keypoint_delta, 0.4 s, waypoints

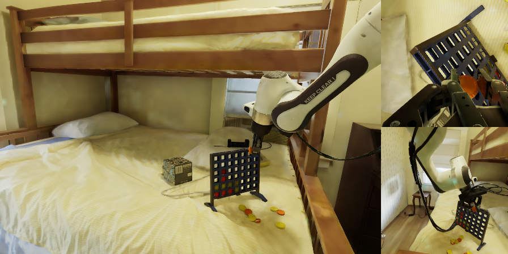R 284 265 829, 4 89 46, -25 45 -85, 30. Camera 505, 1 21 98, 100 -4 0

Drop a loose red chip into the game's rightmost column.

R539470515471516472473484528
